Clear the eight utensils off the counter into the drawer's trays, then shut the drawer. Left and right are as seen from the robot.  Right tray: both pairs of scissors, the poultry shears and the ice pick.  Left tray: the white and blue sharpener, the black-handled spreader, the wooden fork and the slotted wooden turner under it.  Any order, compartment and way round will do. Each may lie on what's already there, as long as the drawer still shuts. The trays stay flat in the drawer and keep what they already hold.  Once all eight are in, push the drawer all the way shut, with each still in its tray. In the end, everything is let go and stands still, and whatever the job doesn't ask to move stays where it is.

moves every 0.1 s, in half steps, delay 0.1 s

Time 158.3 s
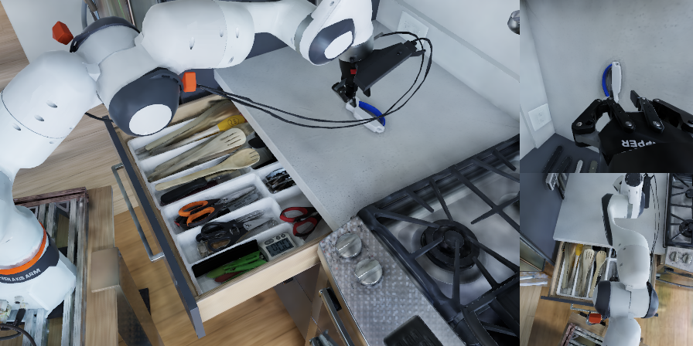C549 R562679470526595516421530447043e444606397

R504524502499494503500
R504518502
R501508502
hold
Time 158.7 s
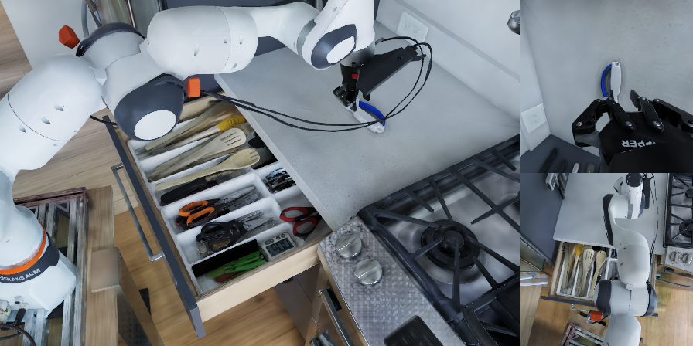C549 R563683470524596516422529445043e445609397

R498494501
R496494501
R496496501
R494498499
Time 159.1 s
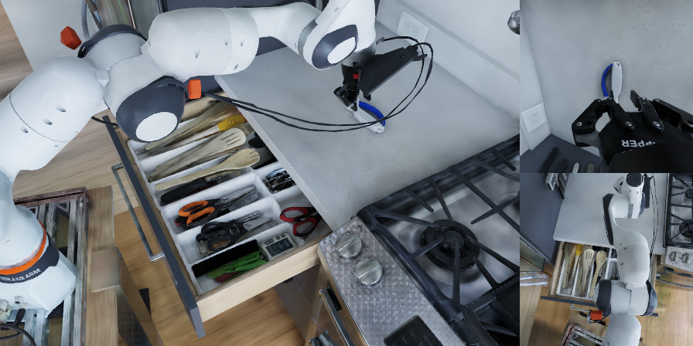C549 R563683471524596516422529445043e445610398

R496500498
R496500498
R496500498
R496500498
R496500498
R509520503503502498500
R523540509506504494500
R528554513506504494500
R532564515506504494500
R530560516504504495500
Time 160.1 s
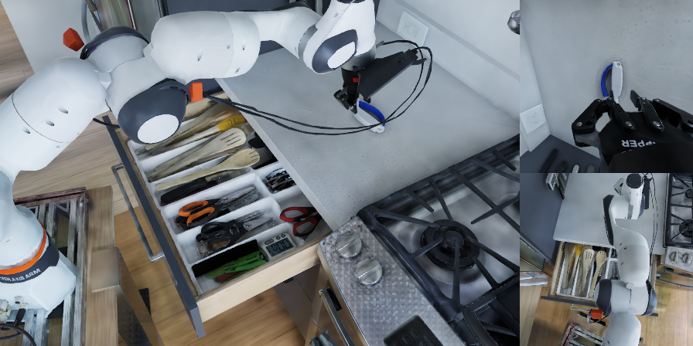C549 R564688471524596517422530445043e446612398

R531546518503504493500
R531532518503504493500
R530524516503504493500
R529518514503504493500
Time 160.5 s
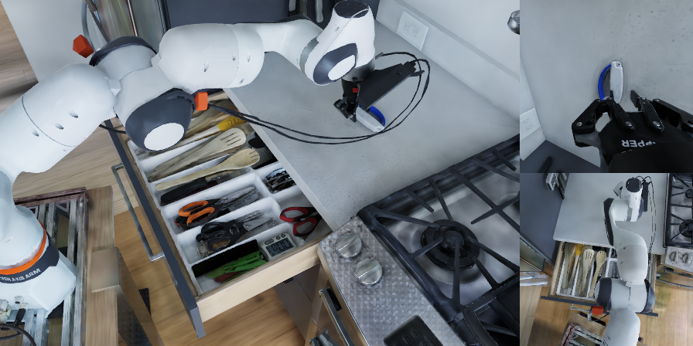C549 R565694472524596517421529446043e447617399

R527516511503504493500
R524512508503502493500
R522508507503502493500
R521506506501502494500
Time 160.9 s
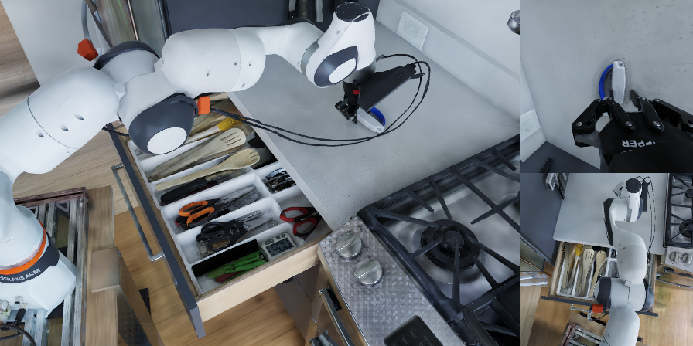C549 R566695473524595518421530446043e448619400

R519506507501502494500
R519508507501502494500
R516510506
R512510504
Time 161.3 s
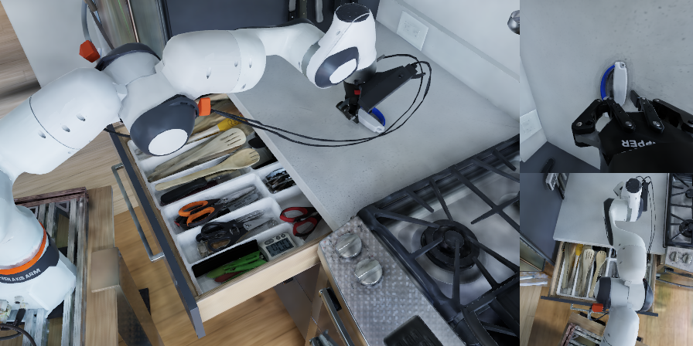C549 R567696473525595518421531446043e448620400

R509506503
R508504502
R508502502
R508502502501502497460
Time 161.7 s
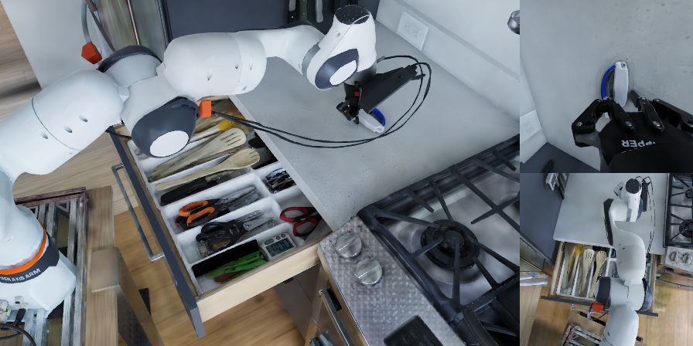C549 R567696474525595518421531446043e448622401

R508502502501502497460
R507502500501502497461
R507502500501502497470
R504502499501502497471
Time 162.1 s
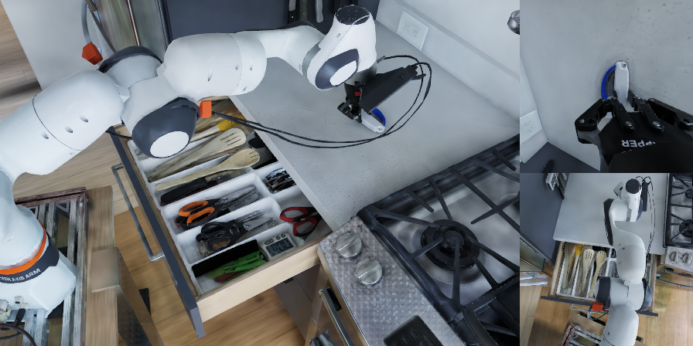C549 R568696474526595518422532447029e448622401

R503502501499502498471
R500502500500502500471
hold
hold
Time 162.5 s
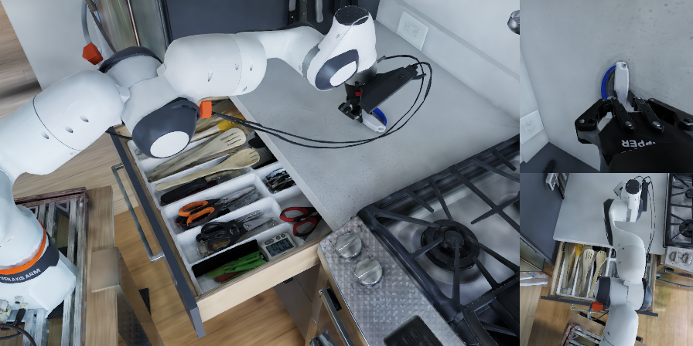C549 R568696474527595519422533447029e448622401

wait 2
R499494498
R499486498
R496468498
R494450494
R477418487
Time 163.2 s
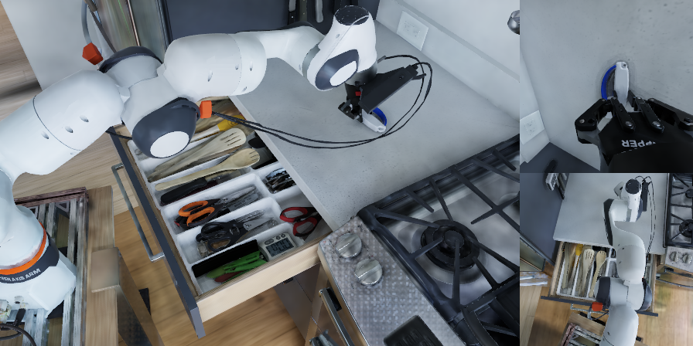C549 R569696474527594519421533448029e448621401

R457390476
R455404475
R453430473
R457462476496498505490
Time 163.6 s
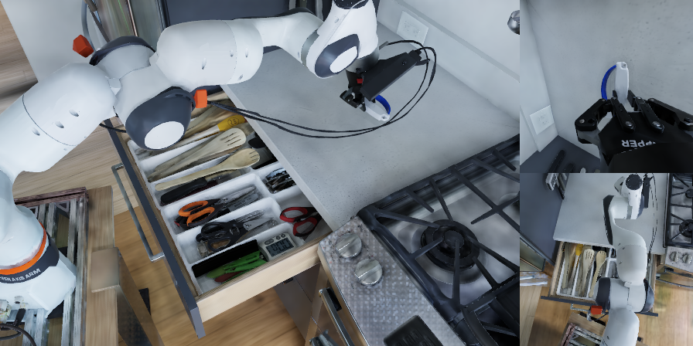C549 R568683473530594519422535448029e447615399

R461486481497498507490
R467496486497498507490
R472492487
R476490489
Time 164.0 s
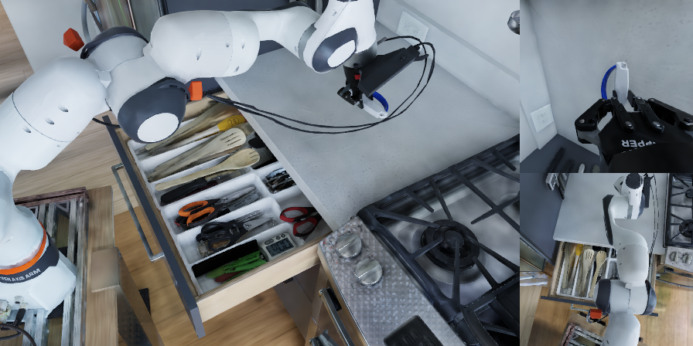C549 R566682472529594518422534448029e445610398

R478496493
R479508494
R483518499
R489522502
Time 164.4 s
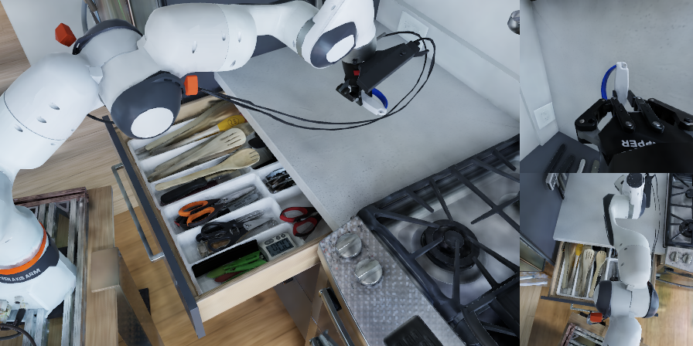C549 R564680471528594518422533447029e444606397

R497516502
R504506502
R507500503
R509496503
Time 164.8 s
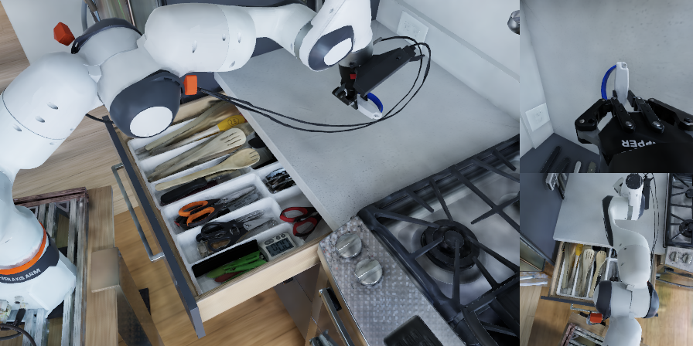C549 R562682471526595517421531447029e444606396

R509498503
R507498503
R507498503
R505498504
R505500504
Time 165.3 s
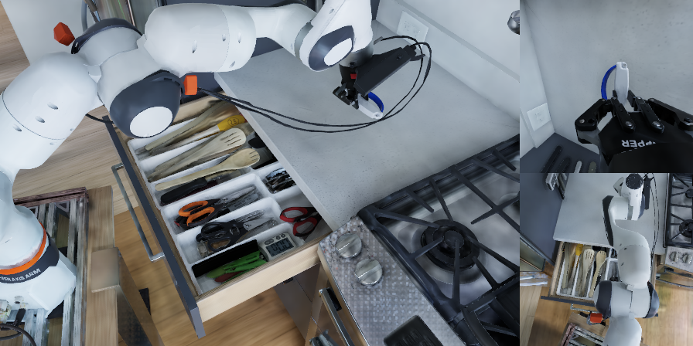C549 R563682471527595518421532447029e444606396

R505502504
R502504503
R502504503
R502504503
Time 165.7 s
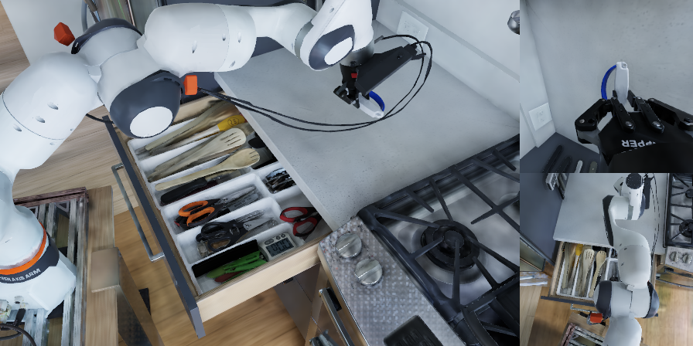C549 R563681471527595518421532447029e444606396

R502504503
hold
hold
hold
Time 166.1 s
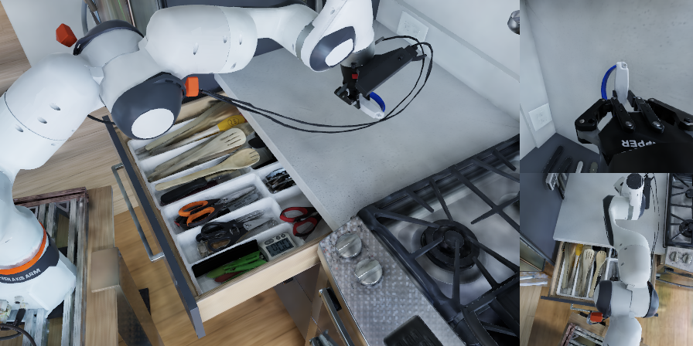C549 R564682471527595518421533447029e444607397

hold
R496498498
R498498497
R497500495
R498500497
R471500496500510500490
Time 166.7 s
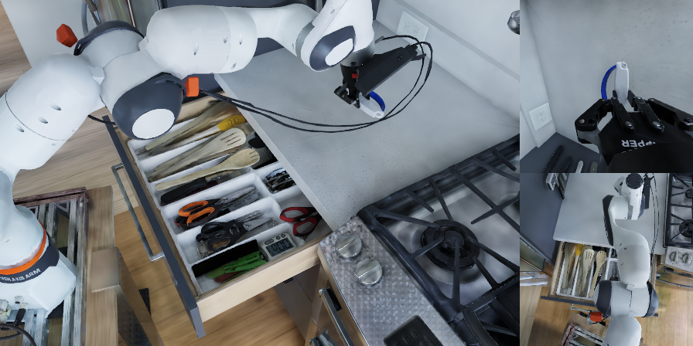C549 R564682471527595518421532447029e444607397

R445498496502522499490
R417498495503532498490
R397494489503538498490
R383490480502542499490
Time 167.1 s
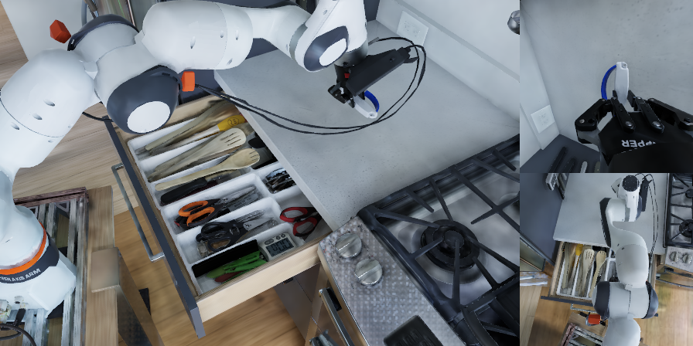C549 R558683474529594518416534458029e441601397

R376488470501544497490
R376490465501544497490
R375490463501544494490
R375492463501544494490
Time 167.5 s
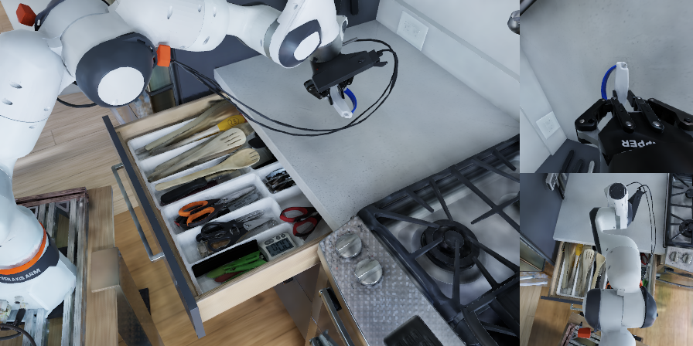C549 R544682475531594514409533477029e432590398

R375492463501542494490
R376492465503542493490
R377492467503542493490
R378492468503542493490
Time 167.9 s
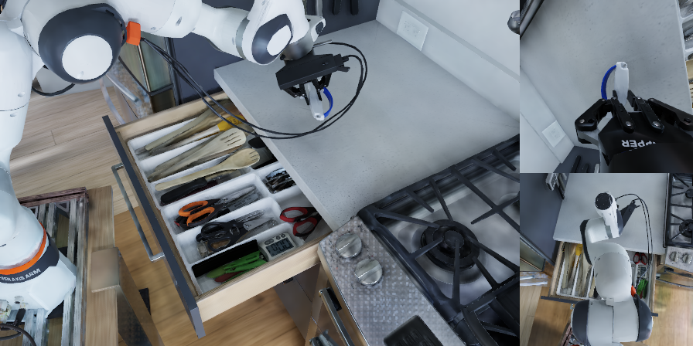C549 R530682473534594507406534497029e422581398

R379492470504540495490
R381492473506540494490
R383492472506540494490
R383492472504540492490
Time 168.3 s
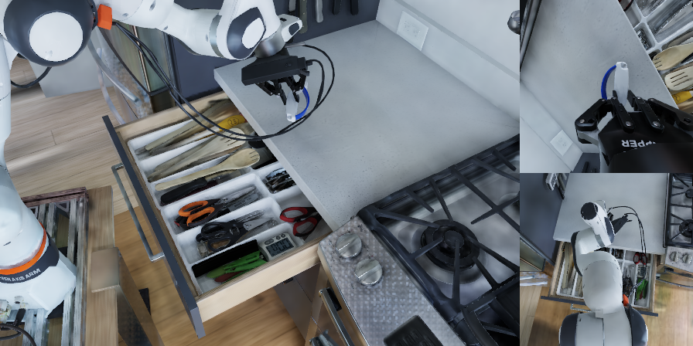C549 R515682473535594502408534518029e413574397

R383492472504540492490
R383492472506540494490
R384492470504540495490
R384492467502540496490
